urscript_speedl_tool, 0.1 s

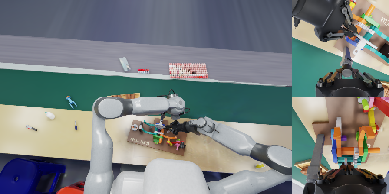R 136 1100 309, -68 71 18, -25 0 -97, 5. L 134 1046 398, -6 98 19, -95 0 -32, 26. Camera 1256, 1 90 45, 100 -1 0

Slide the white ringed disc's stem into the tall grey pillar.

speedl(in_tool([-0.003, -0.020, -0.005, 0.00, 0.00, 0.00]), a=5) # right
rq_move(255) # right
speedl(in_tool([0.000, 0.000, 0.000, 0.00, 0.00, 0.00]), a=5) # left
rq_move(255) # left
